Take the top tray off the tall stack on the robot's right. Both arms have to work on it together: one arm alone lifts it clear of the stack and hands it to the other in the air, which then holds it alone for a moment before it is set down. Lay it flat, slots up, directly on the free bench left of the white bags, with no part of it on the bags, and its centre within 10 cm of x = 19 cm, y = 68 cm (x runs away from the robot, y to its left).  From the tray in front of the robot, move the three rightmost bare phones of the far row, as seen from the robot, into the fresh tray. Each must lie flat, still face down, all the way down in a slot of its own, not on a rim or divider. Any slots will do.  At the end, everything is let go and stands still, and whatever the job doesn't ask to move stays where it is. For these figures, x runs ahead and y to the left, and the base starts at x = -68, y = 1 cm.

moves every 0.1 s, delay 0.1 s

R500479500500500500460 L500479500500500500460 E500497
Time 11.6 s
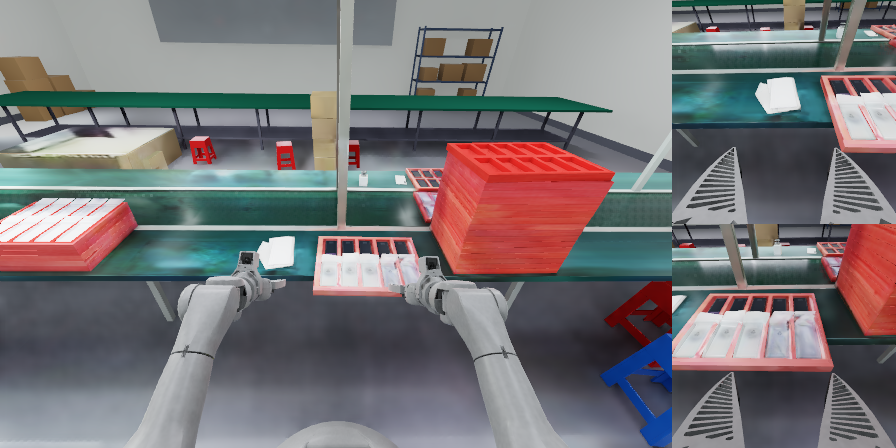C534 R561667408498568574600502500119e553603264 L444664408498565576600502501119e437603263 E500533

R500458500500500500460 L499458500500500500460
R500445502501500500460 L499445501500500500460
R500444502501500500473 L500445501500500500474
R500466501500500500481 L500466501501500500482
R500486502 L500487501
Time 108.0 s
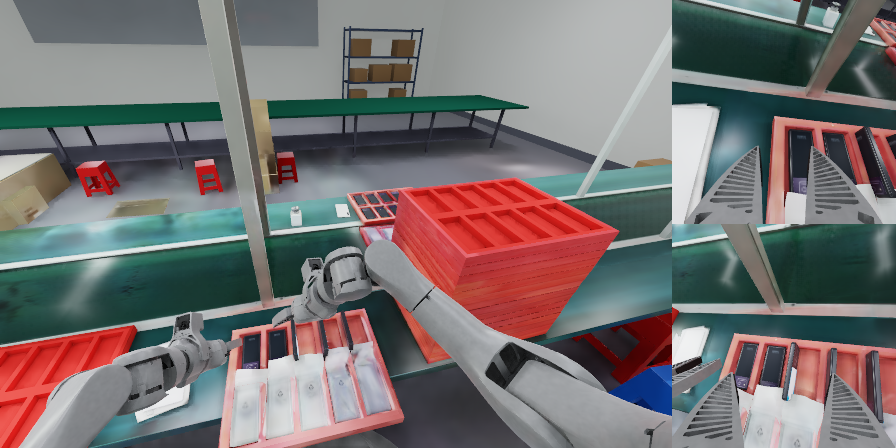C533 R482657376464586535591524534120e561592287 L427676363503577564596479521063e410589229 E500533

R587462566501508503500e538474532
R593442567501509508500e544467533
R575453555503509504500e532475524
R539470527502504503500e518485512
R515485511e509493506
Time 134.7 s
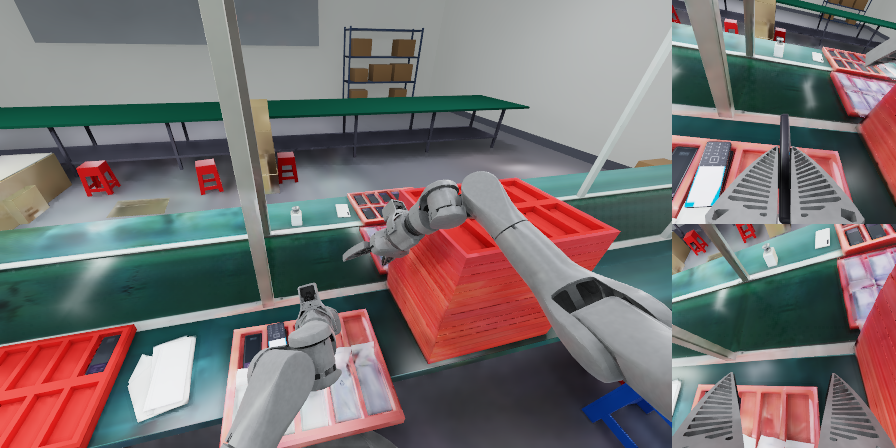C533 R523636407462582542593531521120e580578302 L491656377496565576596482520013e449603241 E500533

hold
hold
L493501502500499500490e499500500
L474504509501497502490e496500499
L446509517503495505490e492500497
L420513521505493509490e488499495
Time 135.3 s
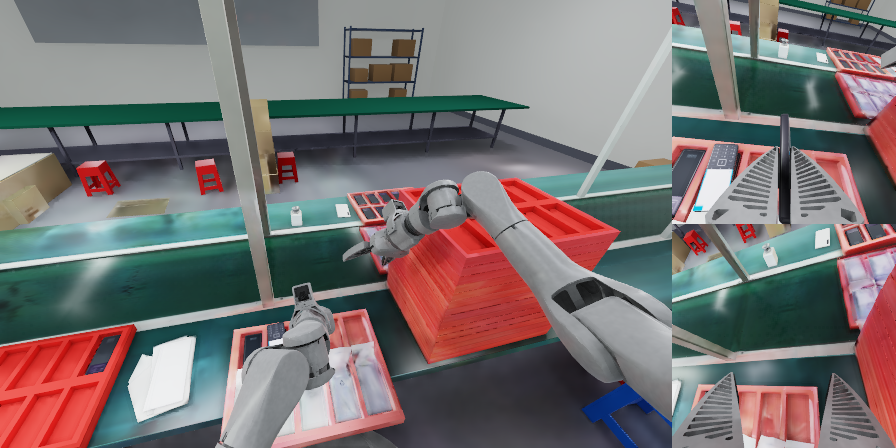C533 R523636407462582542593531521120e580578302 L480658381491564576596485523013e447603240 E500533

L398514521505492511490e485499494
L380514516505492514490e483498492
L367512508504492517490e482497491
L361511496502494518490e481496489
L358508483499496519490e480495487
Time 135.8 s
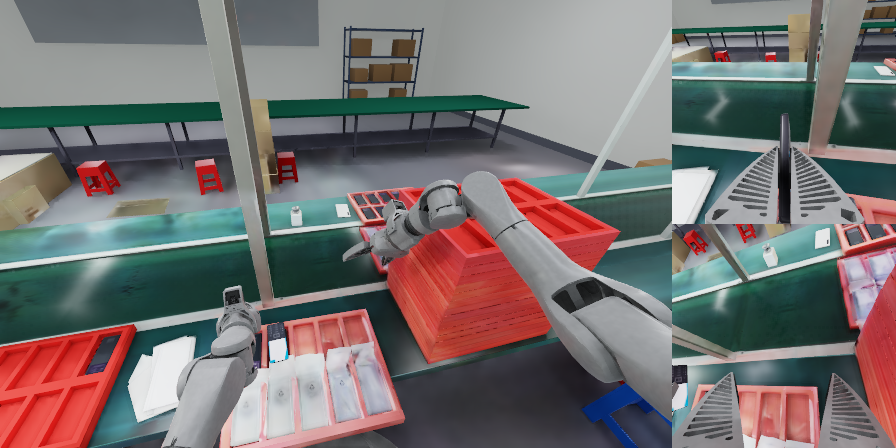C533 R523636407462582542593531521120e580578302 L424663386467554578594506535013e440602237 E500533

L360508469496498520490e480494485
L368509456493500519490e482494484
L378512444490501518490e484493483
L392514435487501515490e485493484
L407516429485501511490e487493484
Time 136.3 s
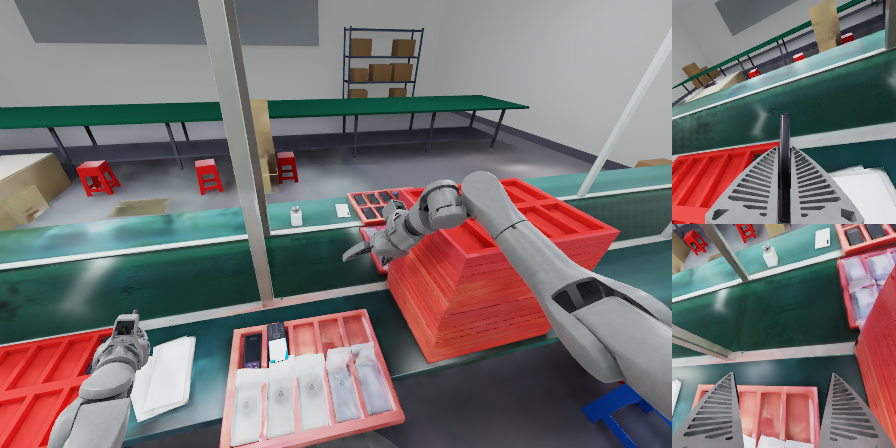C533 R523636407462582542593531521120e580578302 L355668364448548571585541534013e431599229 E500533

L422516427484501508490e490493485
L438517430485501506490e492494487
L453515439487500504490e494495489
L468512452490500502490e496496492
L483507471494501501490e498498495
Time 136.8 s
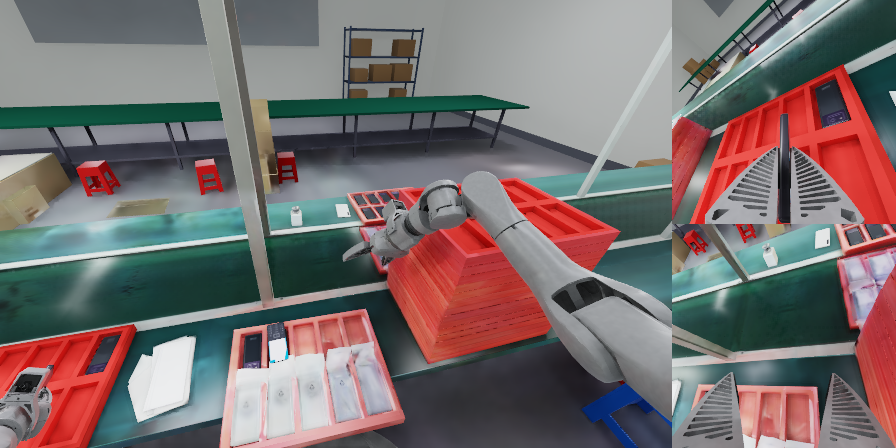C533 R523636407462582542593531521120e580578302 L321675329442558557579558521013e427596223 E500533

L494503489e499499498
hold
hold
hold
hold
hold
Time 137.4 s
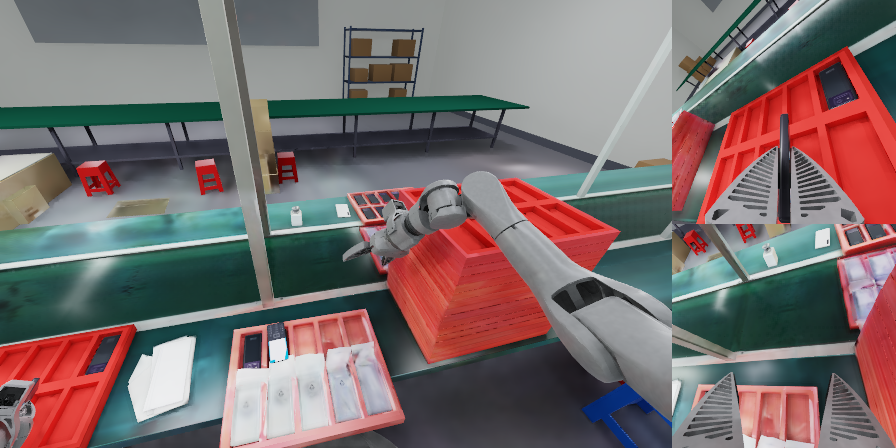C533 R523636407462582542593531521120e580578302 L318677324442560555579559518013e426596222 E500533

hold
L498505500e499500502
L495515501e494500507
L491524502e489499513
L490527502e486498516
L491524502501499499490e486498516
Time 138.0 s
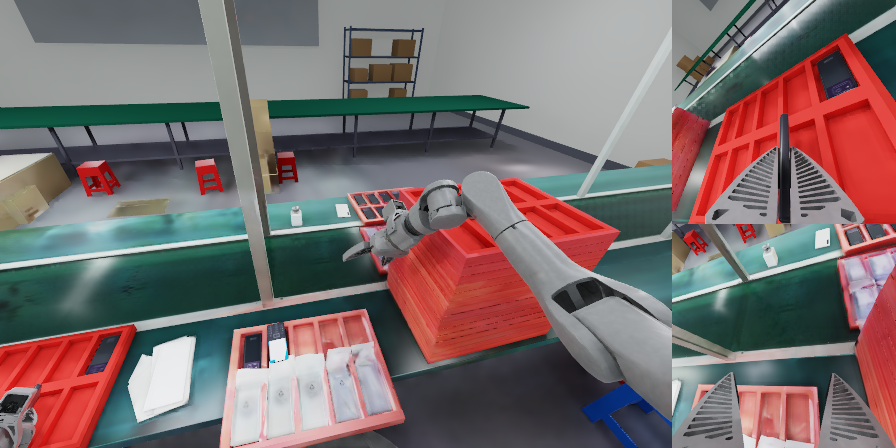C533 R523636407462582542593531521120e580578302 L316684323442561555579559517013e424595224 E500533

L493515502e490498511
L496505503e495499506
L500503501
L501502500
L501503499
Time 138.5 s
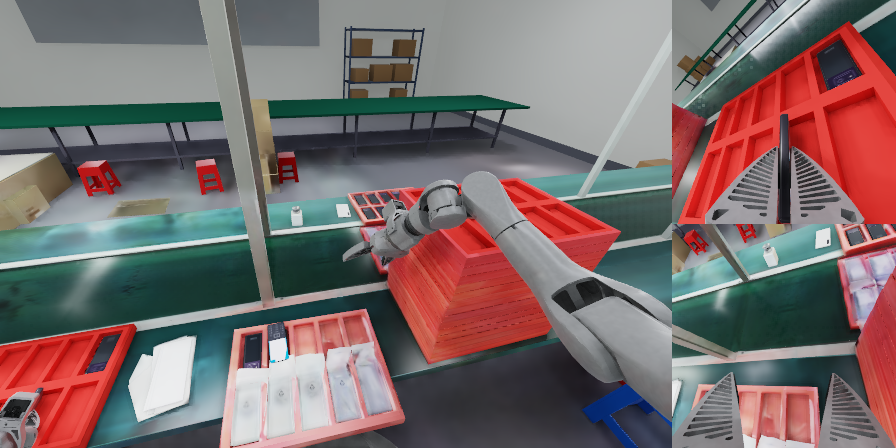C533 R522637406463582543593531521120e579580301 L312690324443560556579559517013e418596228 E500533

L501503499
L501503499
L501503499
L501503499
L501503499
L501503499500499500514
L501503499500499500512
L501502499500499499511
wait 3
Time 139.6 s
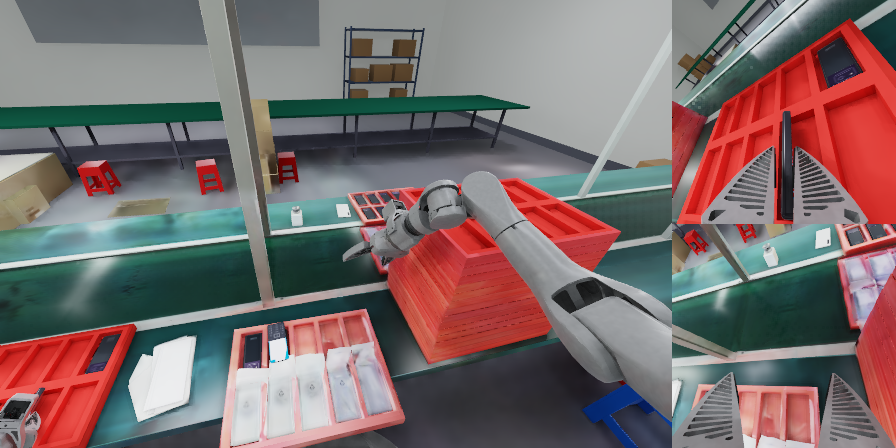C533 R522637406463582543593531521120e579580301 L312691324442560555579559518023e418596228 E500533

hold
L504497502
L508494502
L511492502500500500506
L512492500500500500506
L513492500499500500506
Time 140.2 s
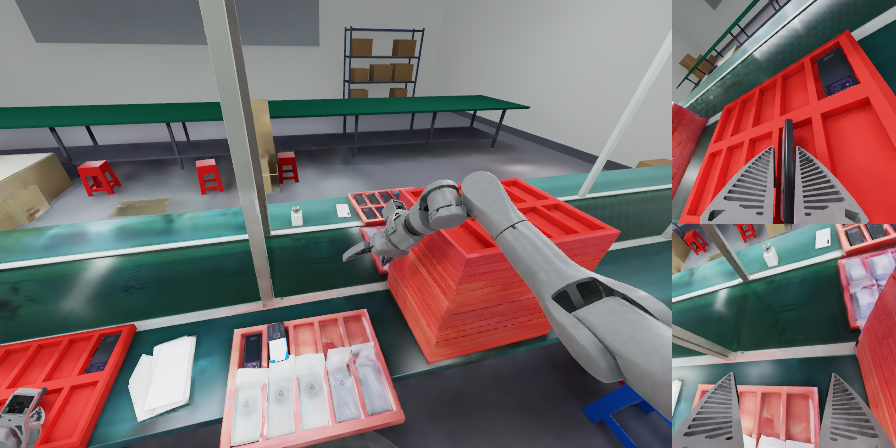C533 R522637406463582543593531521120e579580301 L315687325442560556579558519027e421597226 E500533

L513492500
L517483502499501500510
L521476502500501501509
L522462502500500501519
L522453501499500500516
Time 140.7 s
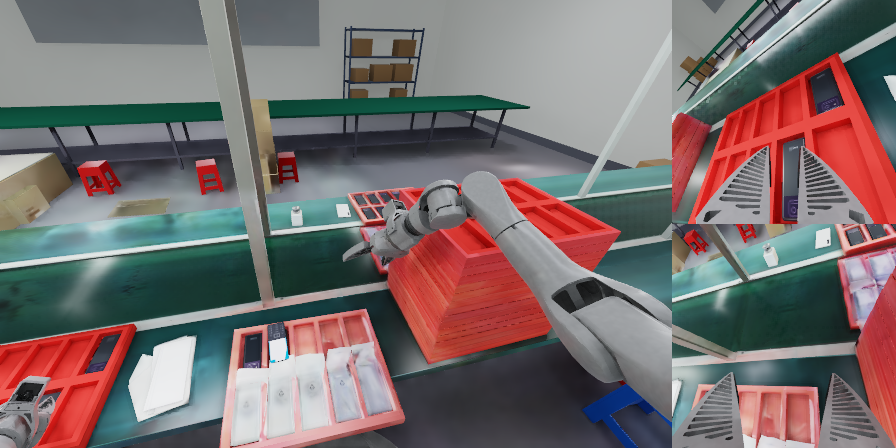C533 R522637406463582543593531521120e579580301 L323678328443559556579559519041e428598222 E500533

L518446501499500500520
L516447500499499500513
L509469498499499501507
L502490498
L499501496
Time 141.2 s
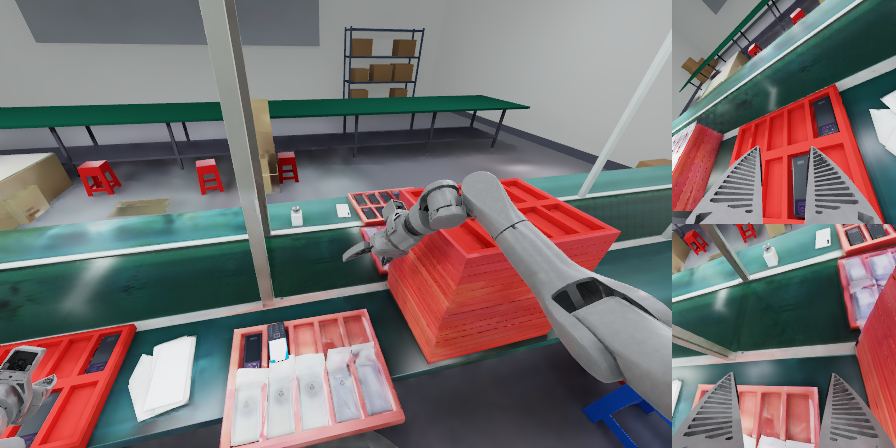C533 R522637406463582543593531521120e579580301 L331657329442560556579558519063e434598217 E500533

L499500498
L499500498
L499501498
hold
hold
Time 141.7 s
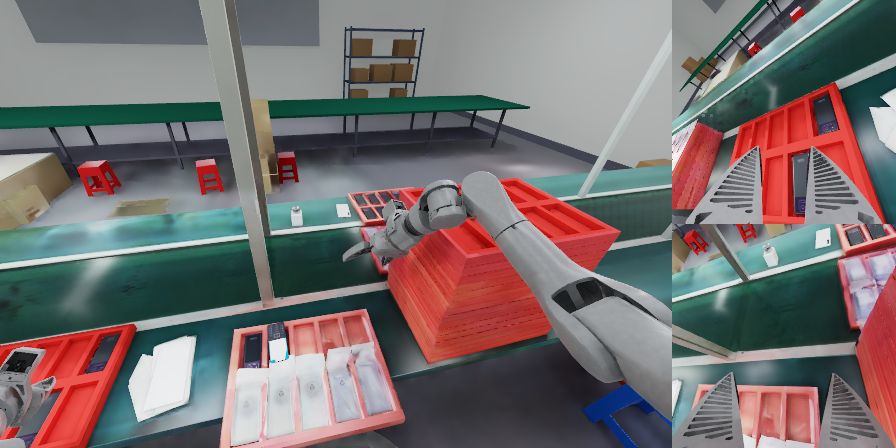C533 R522637406463582543593531521120e579580301 L331657328442560555579559519063e434598217 E500533

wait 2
L502500503501500499500e500500500
L507501512504499498500e500501504
L514502524507498496500e501503508
L521504533509496494500e502505513
L529507541511495491500e503506517
L537510546512494489500e503506521
L544513549512493487500e504507523
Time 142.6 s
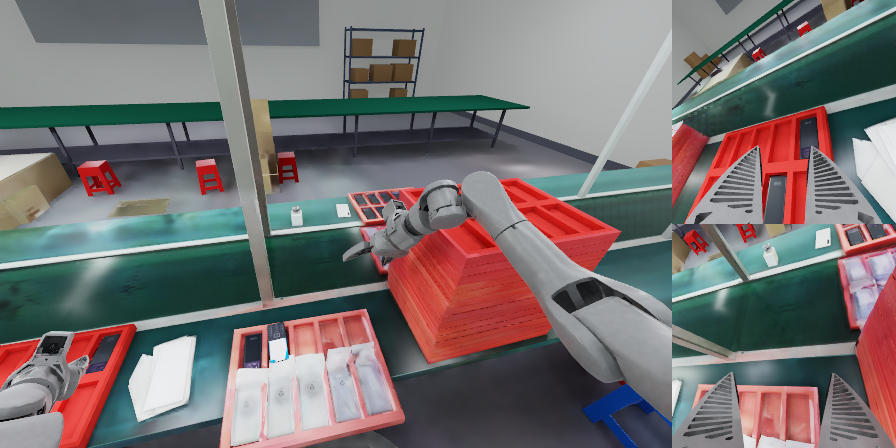C533 R522637406463582543593531521120e579580301 L341659343445557561583548530063e435600222 E500533

L553517549510493485500e505507526
L562520547507493484500e506506529
L572522545504494483500e506505530
L581524541501495483500e506504531
L588523536498497483500e507503531
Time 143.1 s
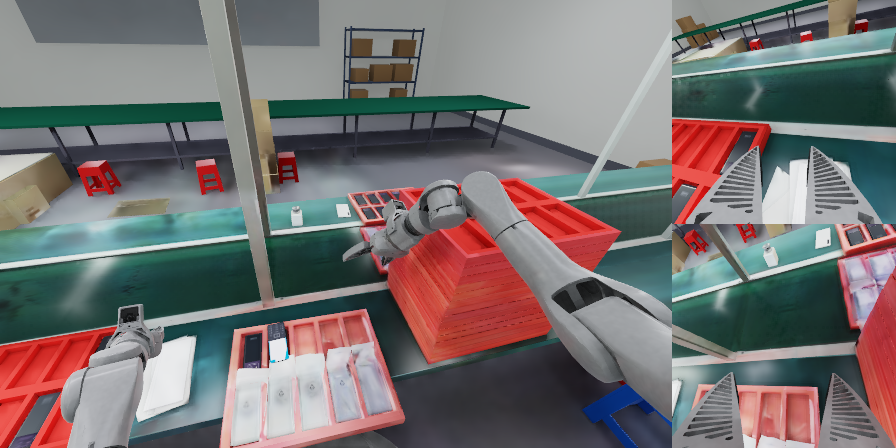C533 R522637406463582543593531521120e579580301 L373669367454563563587519545063e437603235 E500533

L594521529496500485500e508502531
L595517522494502487500e508501529
L594514515492504488500e508500529
L589508509491506491500e508499528
L583503504491508493500e507498525
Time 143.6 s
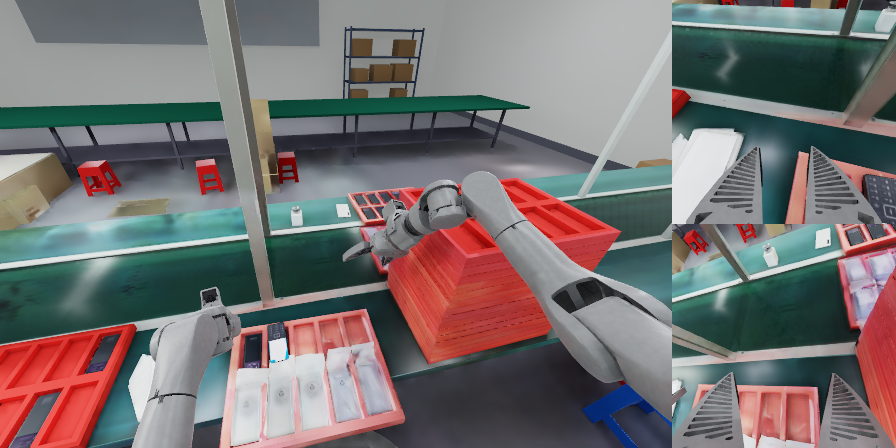C533 R522637406463582543593531521120e579580301 L426679379474579556591501540063e441604250 E500533

L573501499492508495500e507498521
L559498497494508497500e506498518
L548497496495507498500e505498514
L534497496496505499500e503498512
L520498498497503499500e502499508
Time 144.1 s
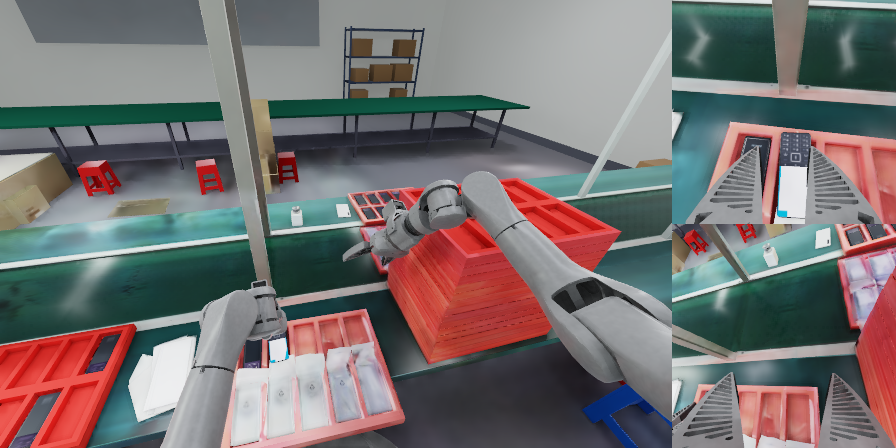C533 R522637406463582543593531521120e579580301 L455678377485586549596500529063e444603258 E500533

L507499500e501499504
L502500501
hold
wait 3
L502515501e495500500
L501541501e489499501
